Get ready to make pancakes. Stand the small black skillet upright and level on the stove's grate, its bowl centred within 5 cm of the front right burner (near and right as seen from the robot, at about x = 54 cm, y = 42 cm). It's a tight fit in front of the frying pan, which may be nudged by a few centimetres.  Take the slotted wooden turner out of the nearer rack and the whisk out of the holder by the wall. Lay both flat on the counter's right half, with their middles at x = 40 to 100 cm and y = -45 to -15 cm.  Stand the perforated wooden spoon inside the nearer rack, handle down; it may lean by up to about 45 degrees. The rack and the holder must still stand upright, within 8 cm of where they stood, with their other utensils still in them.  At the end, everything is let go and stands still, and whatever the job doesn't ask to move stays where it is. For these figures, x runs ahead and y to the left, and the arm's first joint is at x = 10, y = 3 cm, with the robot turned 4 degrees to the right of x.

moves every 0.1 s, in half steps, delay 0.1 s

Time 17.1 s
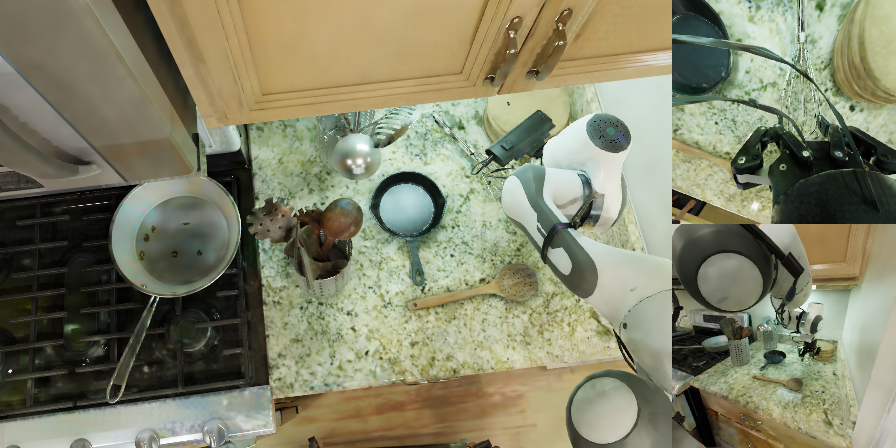C572 R593766355491599511579500561062e585655238

R498496495
R497496496
R497496496
R497496496
R497496496
R497496496500500500525
R497496496500500500525
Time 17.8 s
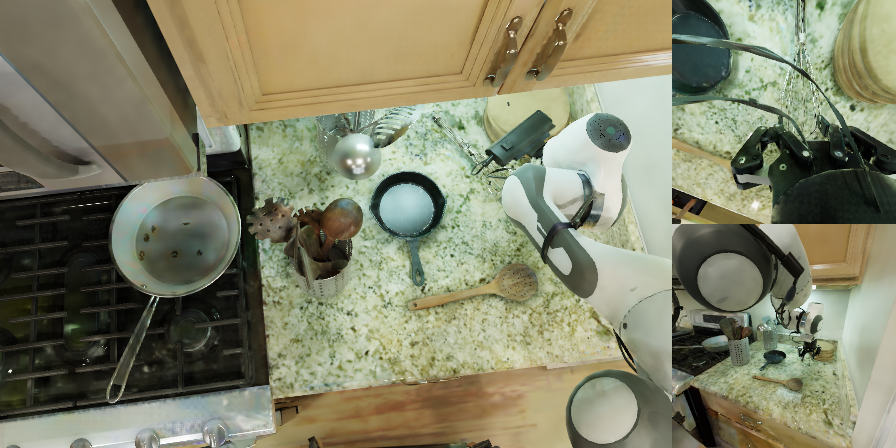C572 R593766355491599511579500561062e585655238

R498498495500500500525
R498500495500500500518
R498502495500500500508
R498502495
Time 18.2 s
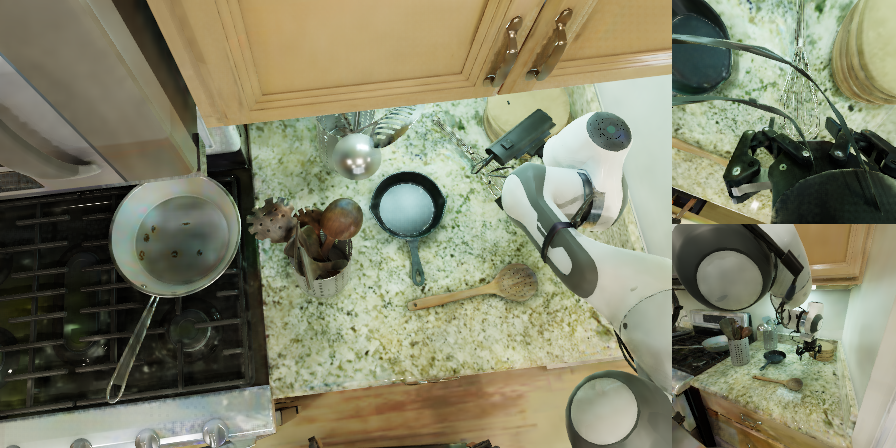C572 R593765355492599511579500561088e585655238

R498502495
R500502496
hold
hold
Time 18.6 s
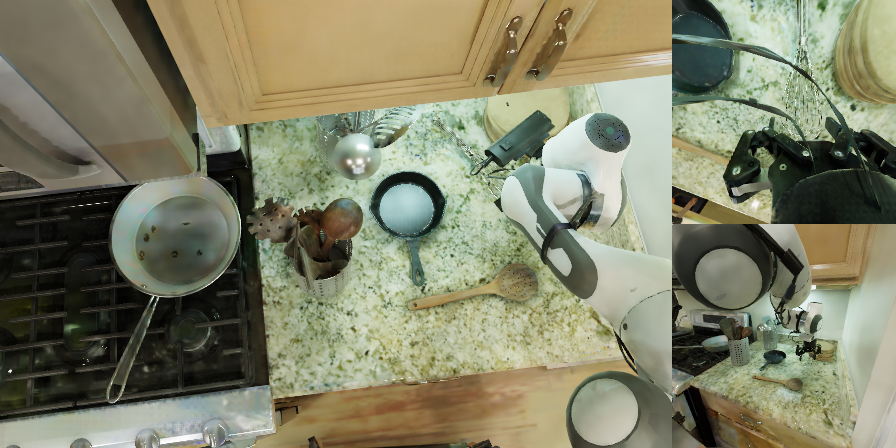C572 R593766354491599511579500561088e585654238

hold
hold
R503466499
R505434496
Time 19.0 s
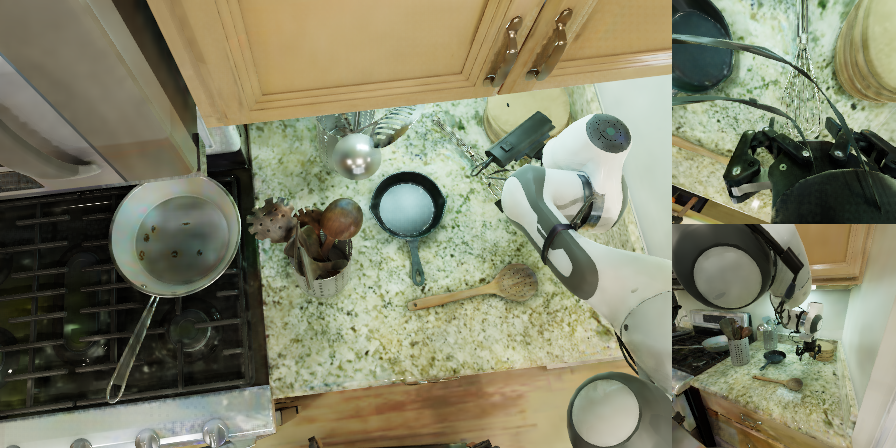C572 R593765354491599511579500561088e585653237

R502408476502490496500
R496396452502480492500
R487402427503466486500
R483412409504458480500e453382418
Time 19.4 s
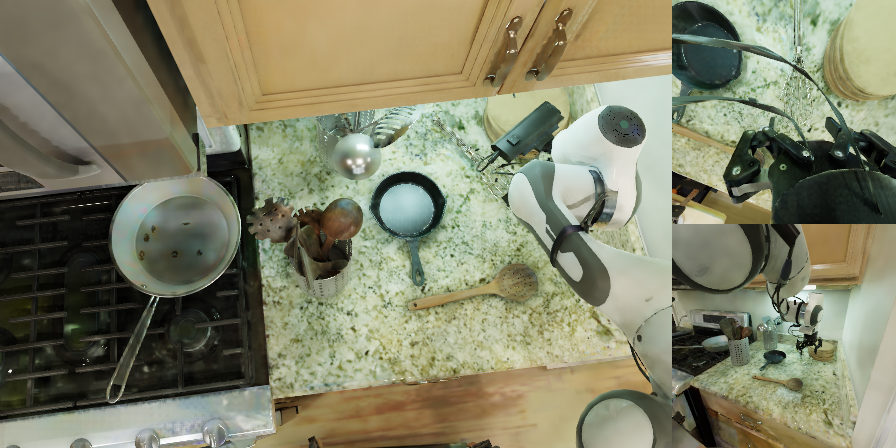C572 R593753353493599514577496564088e584647232

R481422401506452476500e443380412
R481426401509450475500
R474426404510448478500
R471426407510446481500
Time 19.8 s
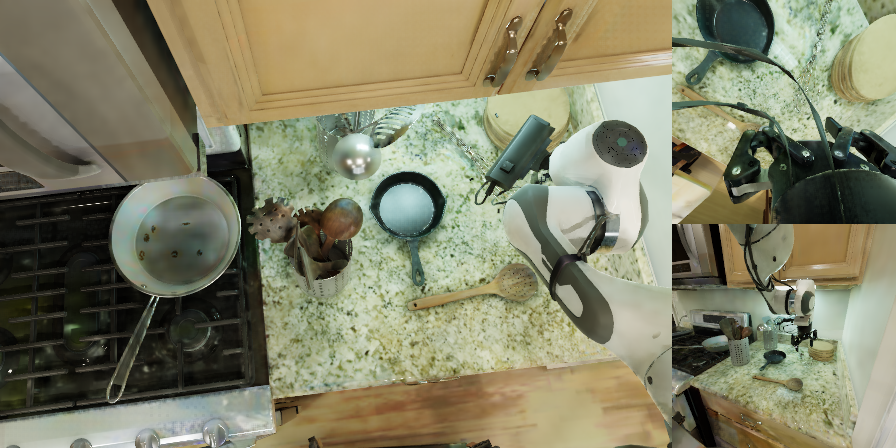C572 R590741341501599516559486580088e578632221

R464428415509446482500
R460430422509446482500
R454432430510446481500e370420430
R456436442510452481500e372432438
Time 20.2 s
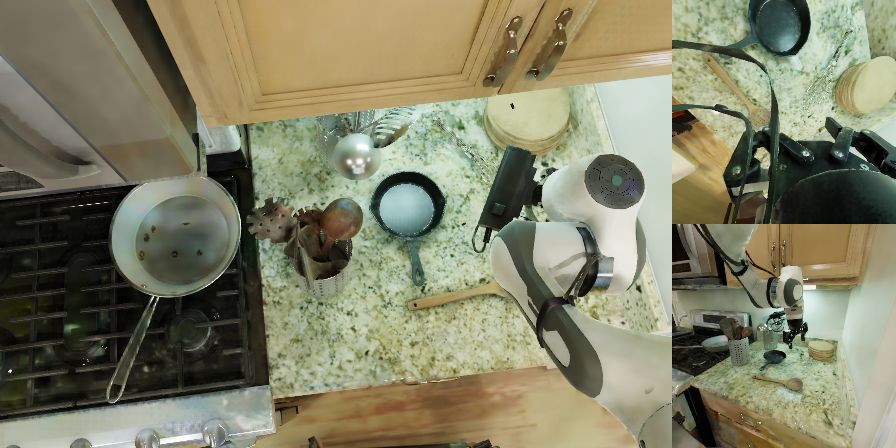C572 R584731329503598522534479591088e569620208

R473452458508462481500
R473458465508464481491
R483464486509472487491
R468450492515466490494
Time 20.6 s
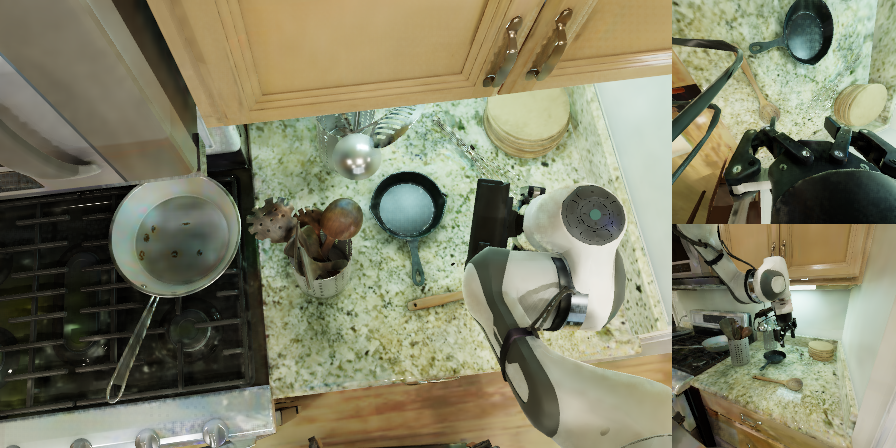C572 R577727319507597523514476596082e556613199

R478446506515472492500
R460434506518466492492
R445422505521460491492
R451424507519464494494
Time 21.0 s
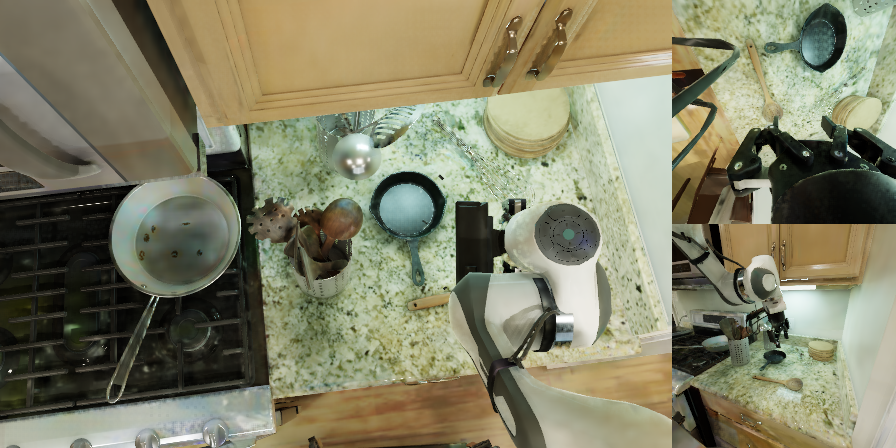C572 R572726314511596524498476597073e555612193

R441418504519464494491
R437414503518462492491
R445416505515466492493
R439414503512466491491
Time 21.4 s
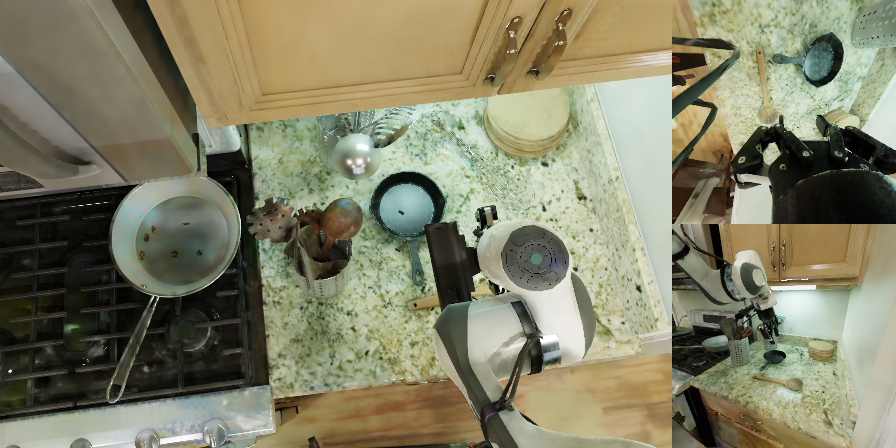C572 R562722312512595530479473594061e558612185

R437412503511464488491
R445416505509466487494
R441414504508464486492
R438412505509462484492
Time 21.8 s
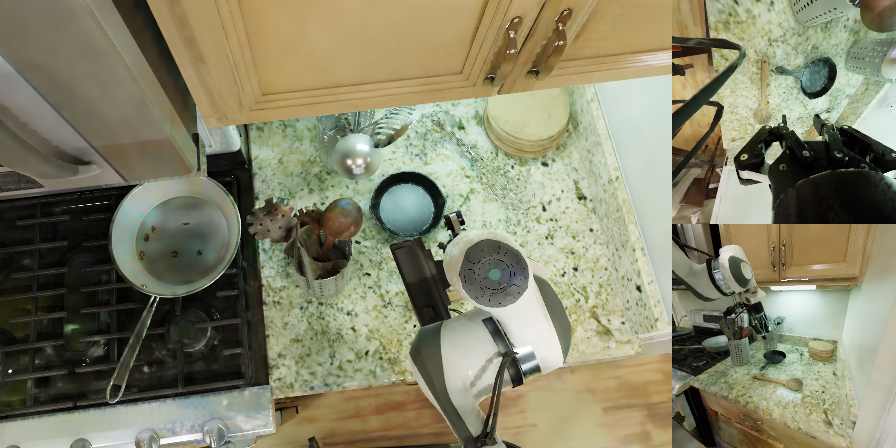C572 R551717309513594532463475589052e560613180

R445416509508464486491
R440414511507462488491
R432414513505460487491
R438416514504464488491
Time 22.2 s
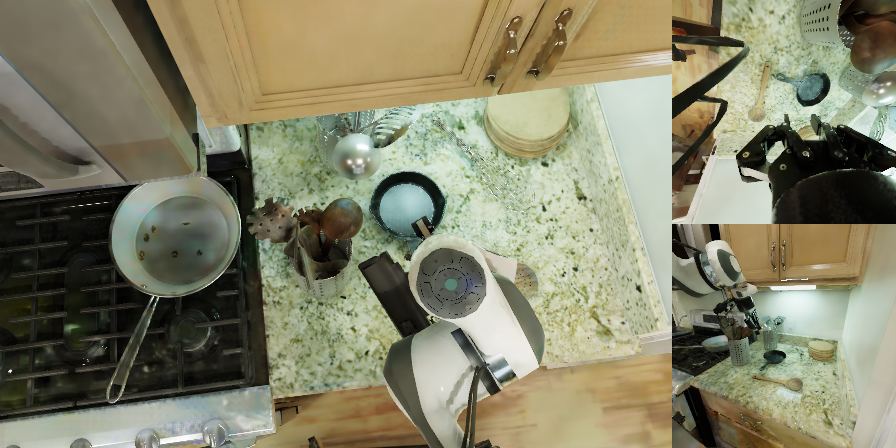C572 R541712307516593533446480582039e560614177

R431414518504462488500
R428410520504460488500
R435410524503464490500
R429408526503462490500
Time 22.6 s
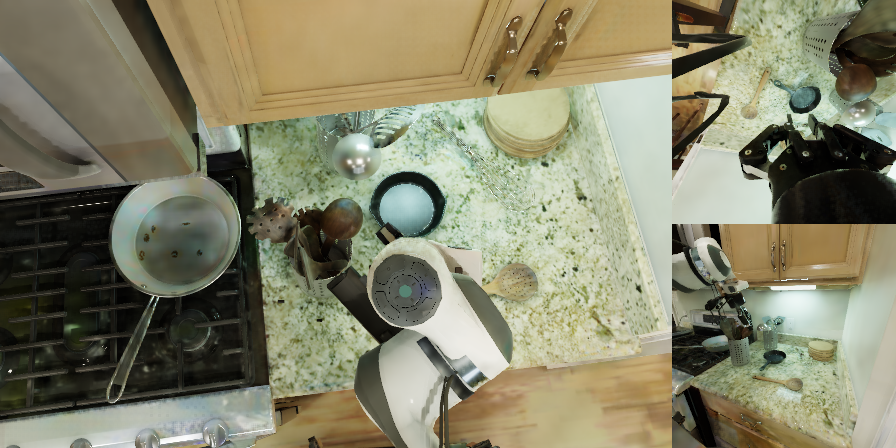C572 R529709306516593534431486571034e561614177

R424408527500460491500e524508522
R430412528501464494500e523508521
R423412529500462496500
R419412529497460496500
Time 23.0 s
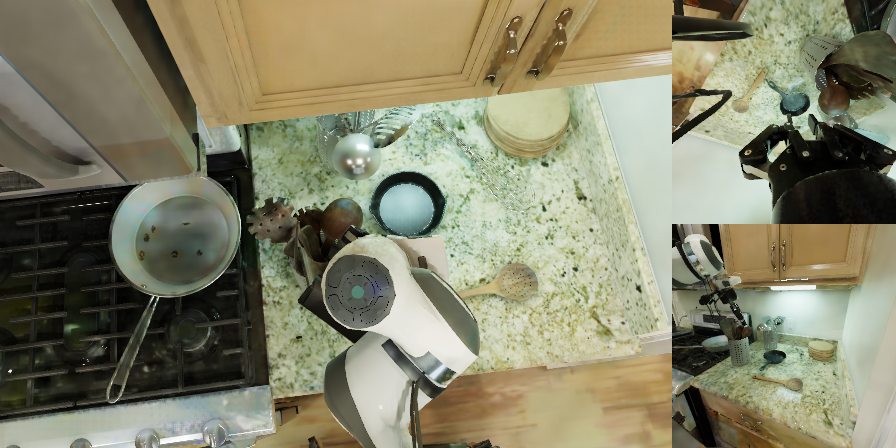C572 R518705306517592535419493558034e562614180

R428418527498464499500
R420420530496462500500
R414422533494458499500
R423426533496464500500
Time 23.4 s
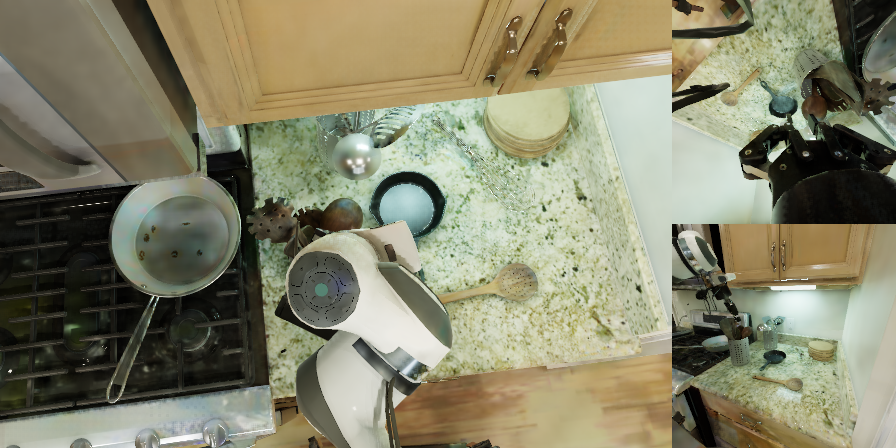C572 R508701305514593535409498542034e562614184

R422430535495464502500
R425434534495464502500
R427434534494466503500e492500544
R446436532497474505500e499502536
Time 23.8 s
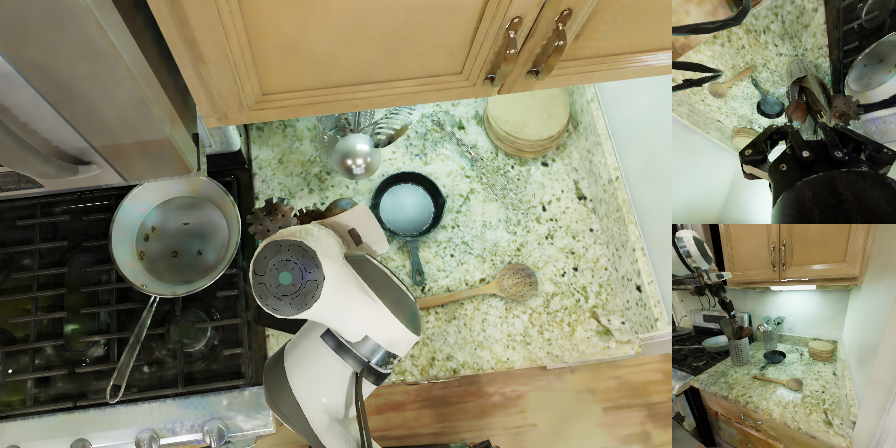C572 R497699306511594533403502526034e559613189

R452438531497478505500
R457440529499478506500
R458440527498480508500
R460440528498482508500
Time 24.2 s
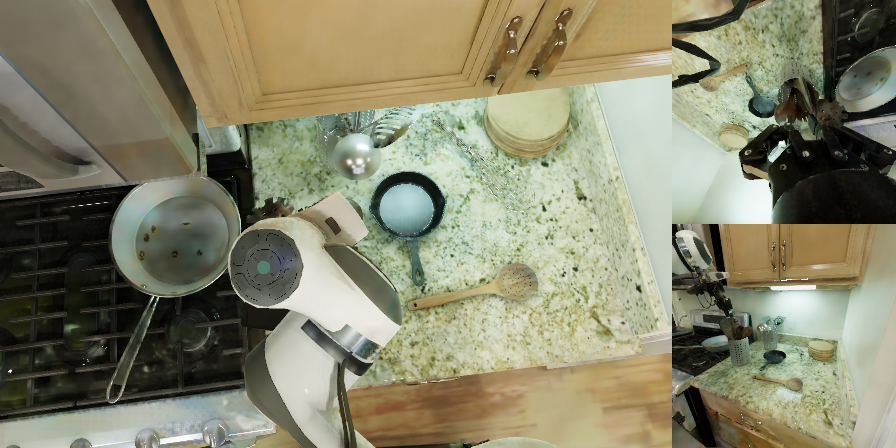C572 R491698307508594532401504515034e558613193

R464442528498484508500
R466442529500484509500
R467442528500486509500
R465442527500486509500
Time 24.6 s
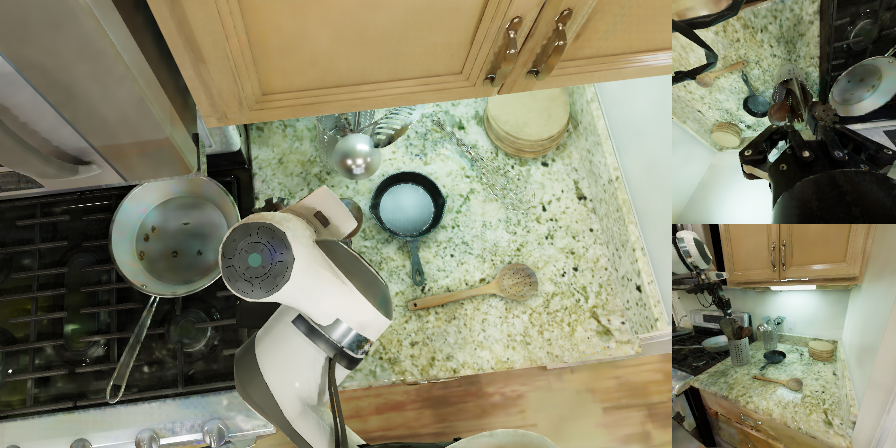C572 R487698307506595531400504509034e556612194

R470442527500488509500
R474442527501490507500
R480442528502492508500
R483442527502494508500
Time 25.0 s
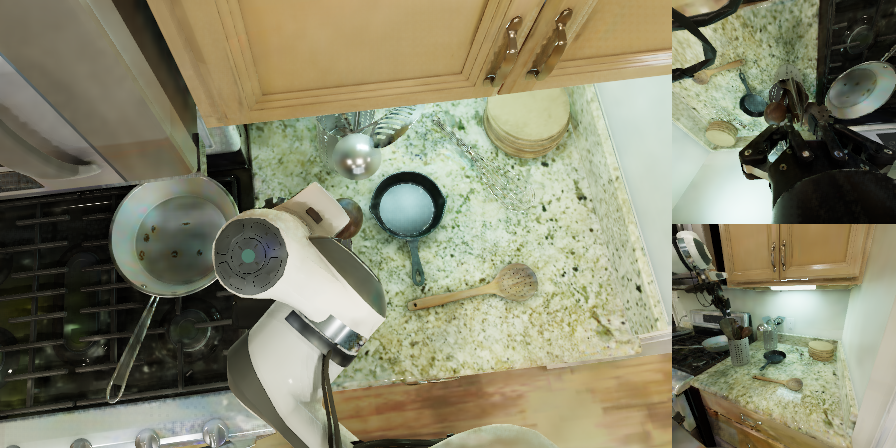C572 R485698307506595530400504505034e555612195

R484444525501496510500
R484444525501496510500
R488448523502496508500
R493460517502498505500
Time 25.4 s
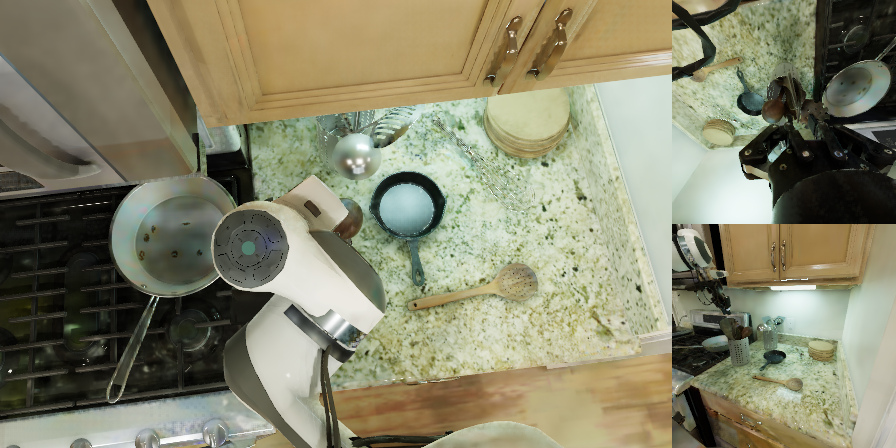C572 R484695309503595530400502504034e555612196

R498476508
R499490502
hold
R500502496
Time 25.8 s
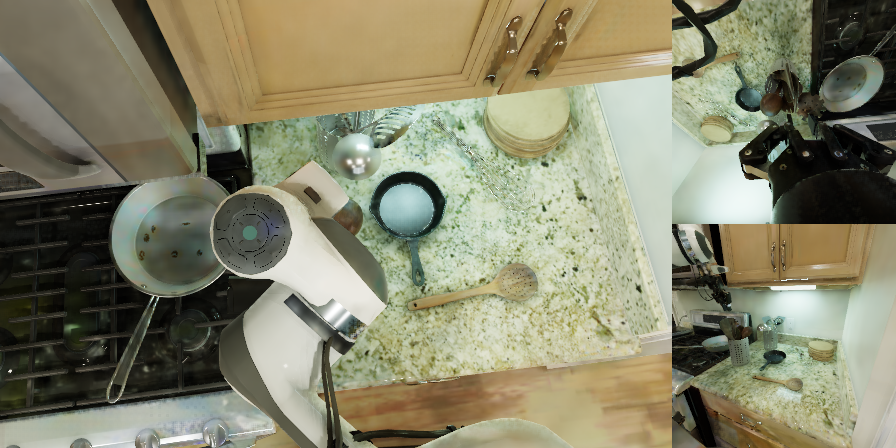C572 R483690311501595531400501503034e555612196

R500502496
R502502496
R502502496
R501502498
R499504497
R499504497
R499504497
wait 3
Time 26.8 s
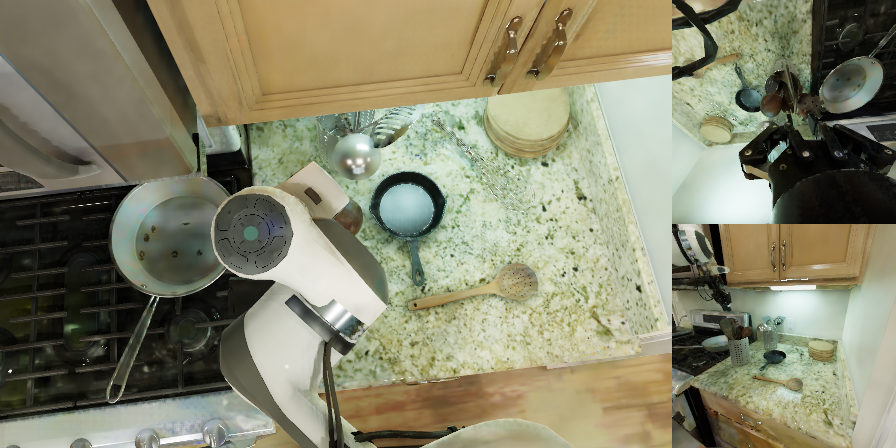C572 R483691310501595530400501503034e556612196

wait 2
R501528510502502501500
R503556520502506501500
R502556522502506501500
R500568530503506499500
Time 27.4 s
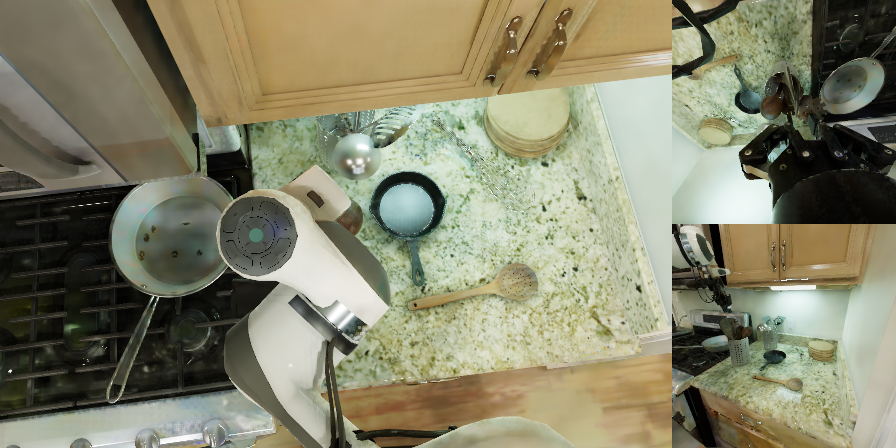C572 R484694310501595530400500503034e555612197

R495572534503506499500
R493558530503506499500
R494552528
R494546528
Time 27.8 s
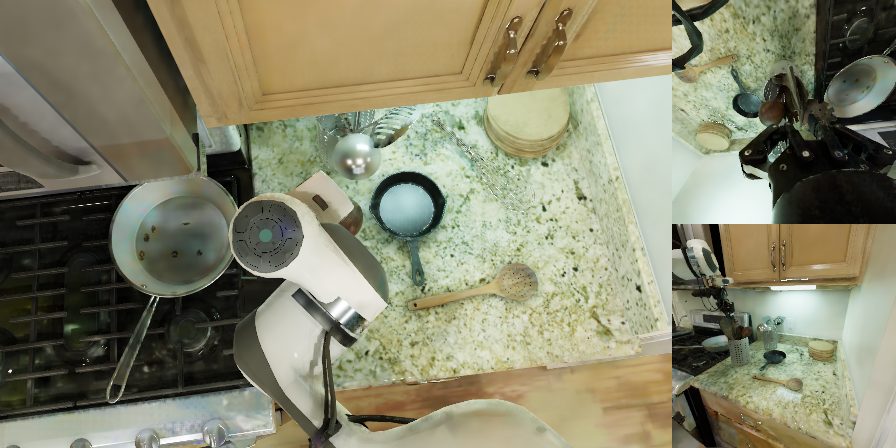C572 R484703313502596529400500505034e551611199

R495542527
R496540525
R495528522
R495518518
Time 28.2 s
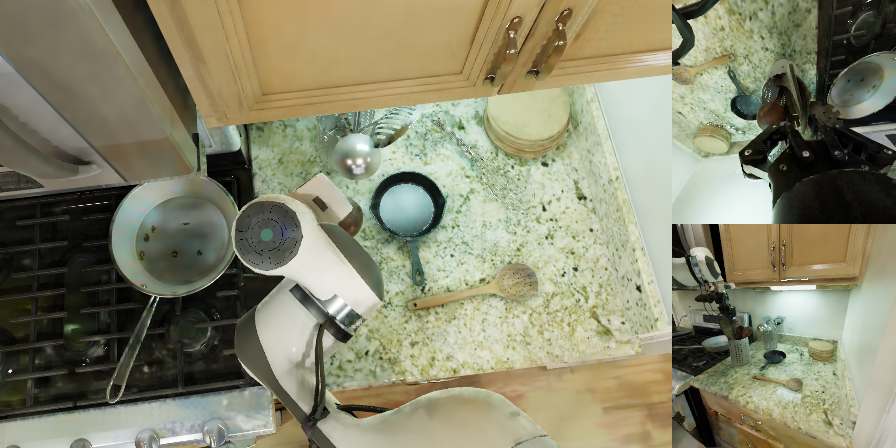C572 R484709315502596529400500506034e547611201

R494510515504500500466
R495506513504498500466
R495504513503500499469
R498504512503500499480
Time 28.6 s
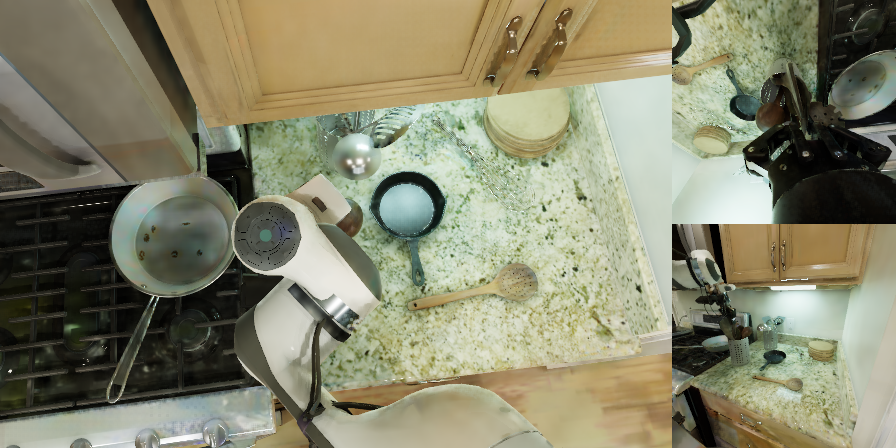C572 R484710315502595530400500506016e545611201

R498504512503500499490e493500508
R499502511503500499494
R498500508502500501494
R500498504503500499494
